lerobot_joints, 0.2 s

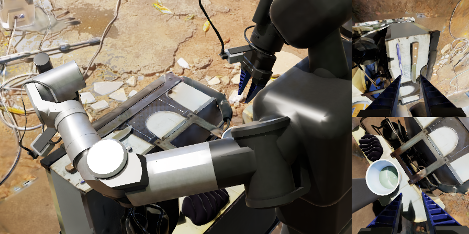R joints -49 -69 24 -132 -92 86 -83, 296 -136 155, 10 41 -91, 88 -47 -12, 44. L joints -62 62 -32 -70 83 86 -17, 507 284 126, 21 -21 -96, 98 1 21, 44. Camera -329 793 1063, 51 -54 -67, -72 -69 0
{"right_j1.pos": -48.5, "right_j2.pos": -69.2, "right_j3.pos": 23.8, "right_j4.pos": -131.6, "right_j5.pos": -92.1, "right_j6.pos": 86.5, "right_j7.pos": -83.1, "right_grip.pos": 43, "left_j1.pos": -62.5, "left_j2.pos": 61.5, "left_j3.pos": -32.1, "left_j4.pos": -70.2, "left_j5.pos": 82.8, "left_j6.pos": 86.3, "left_j7.pos": -17.4, "left_grip.pos": 42}

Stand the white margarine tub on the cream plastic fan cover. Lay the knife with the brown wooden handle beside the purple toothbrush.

{"done": true}
